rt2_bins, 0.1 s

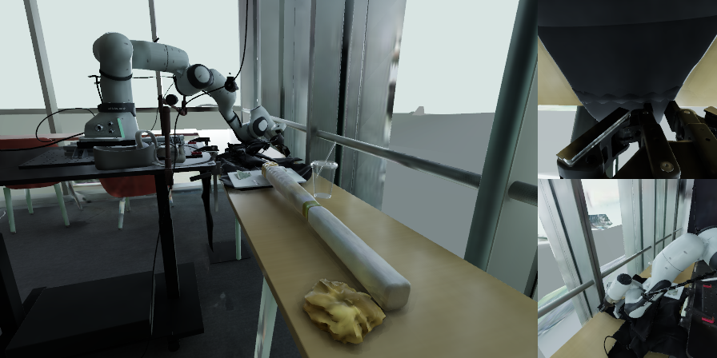R 807 252 16, 58 4 -82, -6 100 1, 20. Camera 258 -1316 372, 25 93 -28, 96 -26 0

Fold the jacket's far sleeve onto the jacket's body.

0 128 128 135 127 129 128 255
